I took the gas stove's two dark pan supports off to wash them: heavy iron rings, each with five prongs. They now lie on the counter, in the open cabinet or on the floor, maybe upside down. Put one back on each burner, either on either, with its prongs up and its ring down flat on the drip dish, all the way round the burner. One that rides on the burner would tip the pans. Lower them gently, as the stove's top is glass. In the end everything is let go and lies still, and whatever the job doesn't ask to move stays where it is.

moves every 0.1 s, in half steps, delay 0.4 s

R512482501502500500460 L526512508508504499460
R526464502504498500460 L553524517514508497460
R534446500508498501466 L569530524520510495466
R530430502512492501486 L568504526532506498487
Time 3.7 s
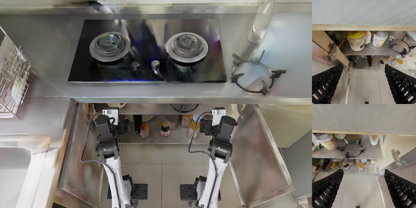C558 R563741381501555583600499499094 L447742382502554584600501497094

R520428499512488501492 L562486532540502499493
R514430497512486501500 L560482536542500497500
R512430497514486501500 L558484538540498495500
R514434499514484501500 L558482538538496494500
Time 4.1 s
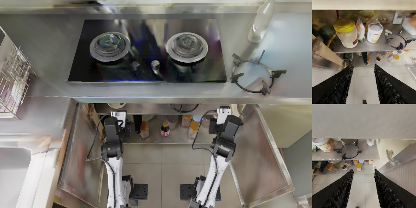C558 R569738381505555584600499495046 L457753383511556582599498488046

R514436499514486503500 L558476536539496492500
R514434499514486501500 L560476540535494492500
R512432499516486501500 L559484544531492492500
R512432499516486501500 L559488544527490490500
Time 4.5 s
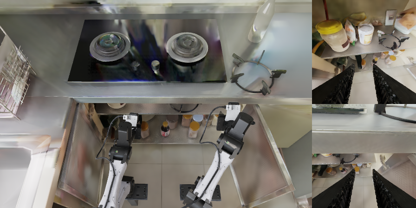C558 R576729382505550586600500494042 L469760386516549586598501481042

R516432499518486501500 L559494544525490490500
R516434499518486501500 L559488546523490489500
R514436499518488501500 L561480546525490488500
R514434499520486501500 L565480546525492488500
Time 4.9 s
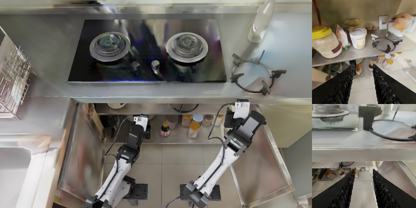C558 R582720382504545589600501495042 L482764390520541589597503477042

R514432499520486501500 L567482544525494488500
R518432499522488501500 L567480544525494488500
R518432501522488499500 L569478543527496486500
R520430503522488499500 L575474543529498484500
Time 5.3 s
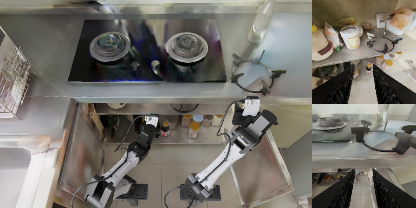C558 R589712382504538593600501495042 L493771395520539590597505477042

R526424506524488496500 L578466541531500482500
R529424510524488496500 L581462545531502482500
R531430512524488496500 L581456551533502480500
R531434514522488495500 L579452551533502480500
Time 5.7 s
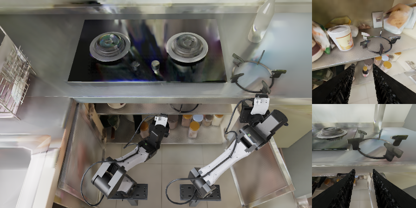C558 R595705382502531595600503497042 L504778399521536591597507475042

R519446509518490495500 L558448540529500482500
R515454511516490495500 L545446541525500484500
R511460511514490497500 L535446544523498485500
R515462513512490495500 L533456548519498489500
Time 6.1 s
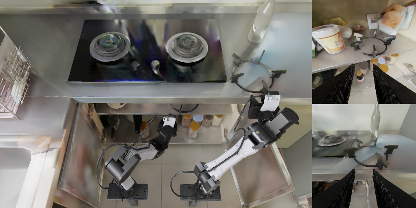C558 R601697384500523597600503499042 L515784404524531592596506472042

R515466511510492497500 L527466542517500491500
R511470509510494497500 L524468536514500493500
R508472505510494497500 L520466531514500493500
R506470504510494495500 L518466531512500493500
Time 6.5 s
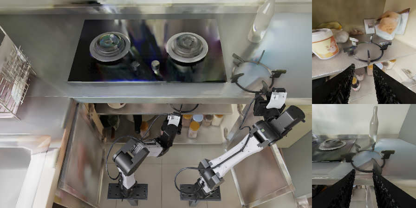C558 R605694386498518598600504501042 L522783408527524593596504472042

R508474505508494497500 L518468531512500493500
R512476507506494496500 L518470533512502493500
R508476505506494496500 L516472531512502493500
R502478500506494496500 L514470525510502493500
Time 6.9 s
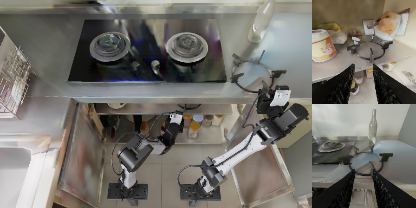C558 R608692388497515599600504502042 L525784411527522594596504471042

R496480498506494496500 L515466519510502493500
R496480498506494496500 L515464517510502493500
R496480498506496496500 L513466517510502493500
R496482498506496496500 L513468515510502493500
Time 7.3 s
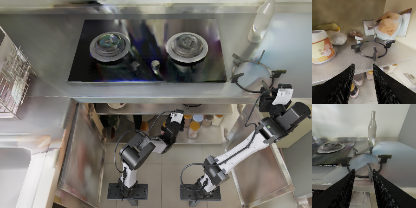C558 R610691389497515599600504503042 L526784414526521594596504472042

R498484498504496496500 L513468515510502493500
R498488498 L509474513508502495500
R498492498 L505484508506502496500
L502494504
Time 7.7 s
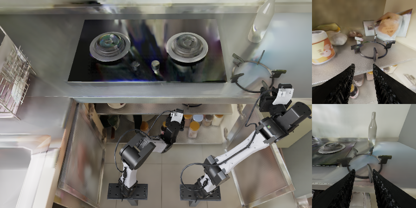C558 R610691389496513599600504504042 L526784415526521594596504472042

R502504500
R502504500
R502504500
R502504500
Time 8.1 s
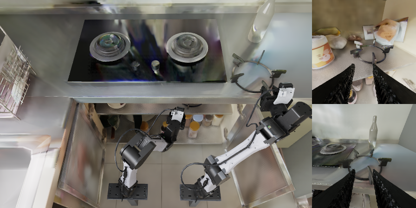C558 R610688389494511599600502506042 L527780416527516595596502472042

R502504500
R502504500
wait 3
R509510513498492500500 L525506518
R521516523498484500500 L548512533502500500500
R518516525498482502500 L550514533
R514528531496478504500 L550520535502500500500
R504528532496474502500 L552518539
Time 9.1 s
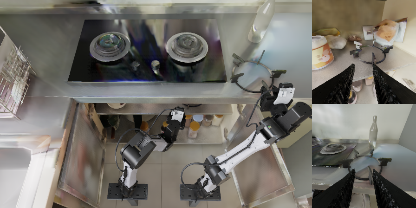C558 R610688389494511599600502506042 L528780417528515595596502472042

R496518528498476500500 L548512535504500500500
R488528533498482502500 L539520541
R476536537498486506500 L529524540
R471534540498488504500 L527524546
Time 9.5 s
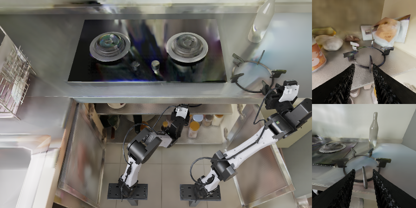C558 R616691393487512598599501513042 L535783424528514595596502472042

R476520529500492500500 L518520527
R479504521502496496500 L508520527
R483502519502498494500 L506520524
R483506521 L508524527
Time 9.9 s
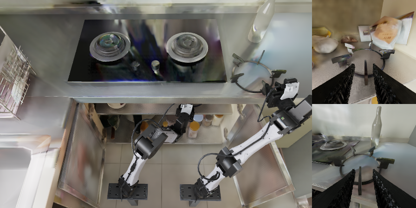C558 R617697399480514597598503520042 L542785432528512595596502472042

R481502519 L509528523
R483500513 L505528512496502504500
R483496511 L505526510496502506500
R481492509 L505526510496502506500
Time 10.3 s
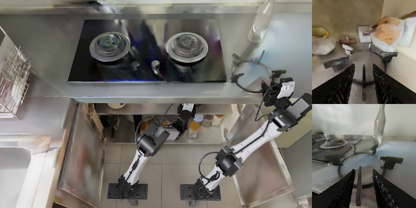C558 R616700402477514596597504523042 L544786437528510596596501472042

R479492509 L507522514
R477492509 L505522516496500504500
R478490507 L503522512496500504500
R478486503 L502524506494500506500
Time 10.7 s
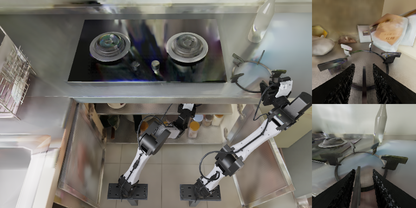C558 R616703405476514596597504523042 L544788439528510595596501472042

R480482501 L502524500494502506500
R480482499 L502522498494502506500
R480482499 L502520500494500506500
R482484499 L500520500494500506500
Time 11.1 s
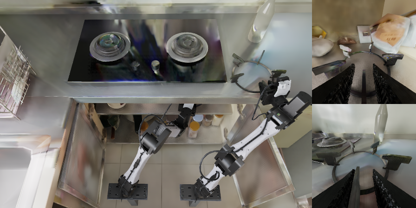C558 R616704406476515596597504523042 L545788442528509596596501472042

R488490499 L500520500494500506500
L500516498496500504500
R504506502 L500510498
R506508502 L500506500
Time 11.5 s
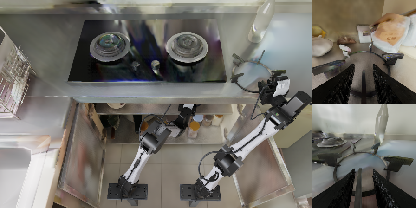C558 R614703406477514596597503523042 L545789442528510595596501472042

R504506502
R504506502
R504506502
R504506502
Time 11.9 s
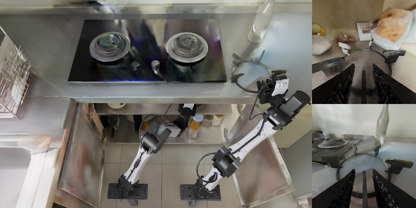C558 R613701406477514596597501523042 L545791442528513595596503471042

R502506502
R502504502
R502504502
R504504502
R502504502
R502504502
R502504502
R502504502
R502504500
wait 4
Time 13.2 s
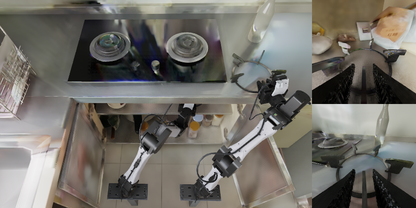C558 R613701406477514596597501523042 L545791442528513595596503471042

R500500500500500502460 L500498500500500500460
R500500500500500502460 L500496500500500500460
R500500500500500502481 L500498500500500500481
R502502500500500502495
R502500500500500502495 L500498498500500500495
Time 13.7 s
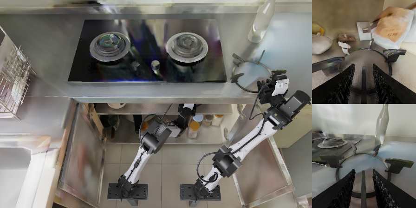C558 R613702406477514596597502523042 L545792442528513595596503471042

R502502500500500502495 L500498500500500500495
hold
hold
hold
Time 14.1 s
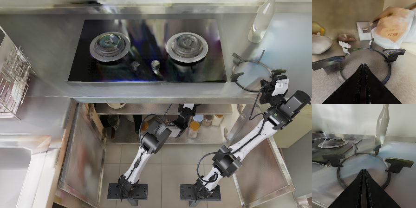C558 R613702406477514596597502523006 L545792442528513595596502472006

hold
R496478498504500498495 L501462490510502495495
R492454495506498496495 L501428478519502487495
R488430493510498495495 L502394470527504482495
R481408491515496491495 L500360462536504476495
R461390479519494487495 L496336444544506471495
R456394475521494483495 L499338450542506473495
R454400473521492477495 L503338460542504473495
R452404473524492473495 L508338474540504473495
R452404473524492471495 L505338480540502473495
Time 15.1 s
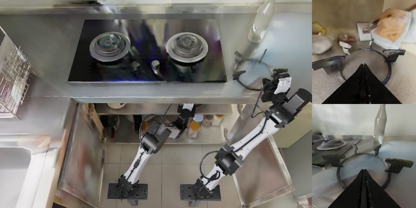C558 R615700408477514596597506522006 L544791440529511595596502471006

R454406473524490471495 L505338480540502473495
R454406473524490471495 L505338480540502473495
R454408475524490471495 L503340482538502470495
R455416477522490469495 L503344486538502468495
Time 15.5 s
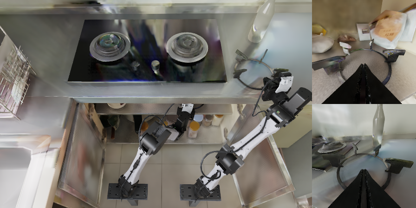C558 R616699408478514597597510521006 L544791437530510595595503470006

R461430479520492471495 L496352494536500466495
R456420475522494471495 L487338477543502459496
R465434480520496477495 L483346481541500459495
R467428480519498479495 L480332461549502451495
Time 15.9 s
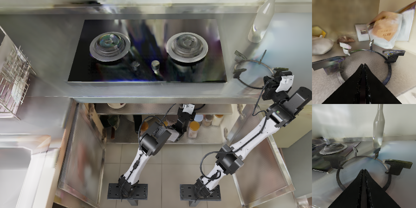C558 R614696407477512597597509522006 L545790435531510595595506468006

R487452489513500485495 L488346471547502453495
R494452494513502487495 L485340453551506449495
R508472501509506491495 L486356463545504453495
R504470498510508495495 L479354451545506455495
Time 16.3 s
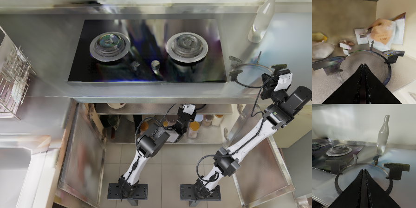C558 R608687403474507596597500526006 L545784432533506594594507467006

R496466494510512495495 L476348438545508455495
R502474496510512497495 L475360448543508457495
R500472494510514497495 L476354440543510455495
R504474496510514501495 L476352434545512453495
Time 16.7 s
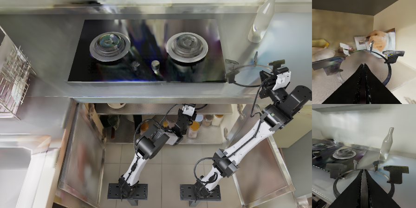C558 R602679401469503595595494531006 L545776427535495594594504465006

R524490508506516502495 L476368442541510457495
R520494507505516508495 L480366431535516460495
R516494507505518512495 L479362418532520464495
R529502514503522512495 L478370430530518464495
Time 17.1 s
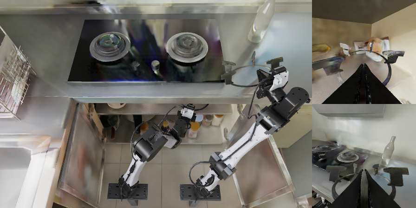C558 R596672397468499595594490532006 L544770422537489592593503463006

R521492511505522512495 L485366429528520466495
R509488509507520512495 L489378427520524473495
R499486508507520516495 L486396413509528483495
R501486510507518518495 L491412415503530488495
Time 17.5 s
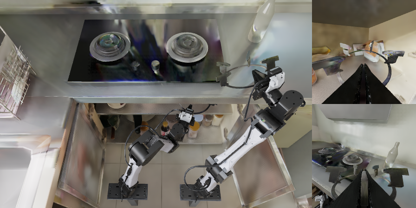C558 R588666392463495593592487536006 L542764412541485590591502459006

R497486518505518516495 L497432426497530492495
R498488526503518516495 L500454436490530495495
R508494537499518520495 L500474444484528501495
R509502541495520522495 L497488448482524505495
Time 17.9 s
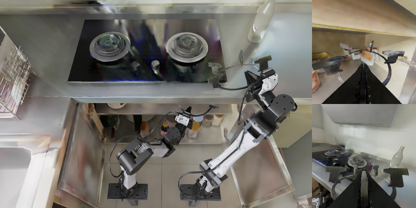C558 R578662387460493591591486539006 L539752402547482586588501452006

R507510541492524524495 L497492450480524505495
R507518543490526523495 L495490454482522503495
R535522550491532521495 L487486449480522505495
R566524560491538521495 L480478443478520507495
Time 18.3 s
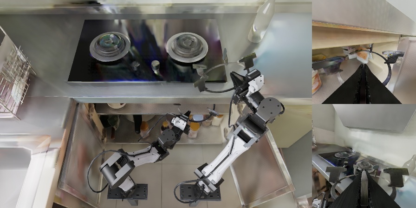C558 R562656382450491586586482548006 L536745391557489581582503443006

R593526574491544521495 L470470438478520507495
R605532585489546521495 L466462440477518509495
R609532589489546521495 L482456465486514499495
R607532587489544521495 L482440469488512499495
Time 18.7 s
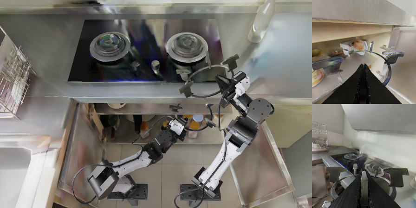C558 R548655377442492581581483557006 L532748382565507576576506435006

R605530585489542519495 L476422466490510497495
R601528583491540519495 L482410475495508492495
R601528583491540519495 L474392472499508488495
R599528583491540519495 L472388472499508490495
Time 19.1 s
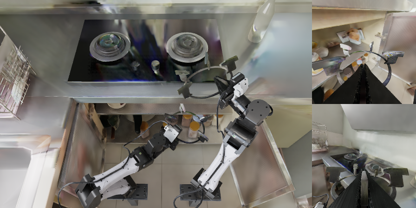C558 R548655376443492582582485555006 L524752370569527568569507428006

R597530580491538517495 L473398476499508492495
R588528570491536517495 L472398470498510494495
R569520553493532514495 L474402466496512494495
R548506529497526508495 L474406462496514498495
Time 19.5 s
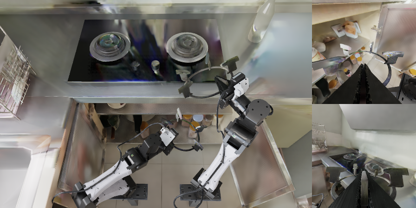C558 R549656377445492583583486554006 L518749362570538560563506423006

R531496516502520504495 L479400459496516496495
R523492510504518502495 L485394459496518494495
R521492509504516500495 L489392459494520494495
R520492507504514500495 L503416478497514492495
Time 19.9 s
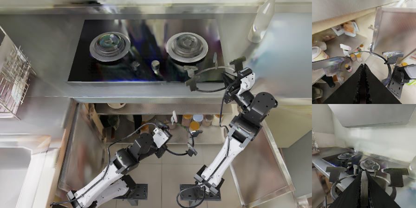C558 R558661385452494587588496548006 L510741354571544555559505419006

R514494505504510500495 L515418487497514490495
R508496503502506500495 L522420493495514492495
R506496502 L521404491495516492495
R504496500 L526410500499512488495
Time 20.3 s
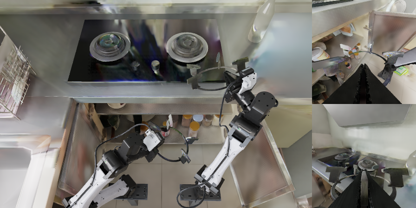C558 R560661386456494590590497544006 L502728345574546548553504415006

R502496500 L531404514503508484495
L534406528503502484495
R500498498 L530392534505500482495
L535406540505498482495
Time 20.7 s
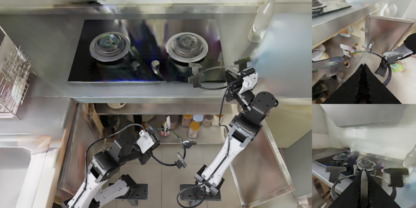C558 R561661387459494591591497541006 L498719339577547544548503412006

L535410552509494483495
R496498498 L532418560509490483495
R496498498 L530412570511484481495
R496498496500500500495 L527404578515482479495
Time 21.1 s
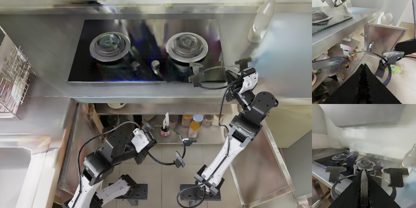C558 R562661387460494591591497540006 L495707337579542545548503413006

R496496496 L525404582516480477495
R494496496 L519404585518476477495
R496496496 L517408585518474477495
R496496496 L514404587518474475495
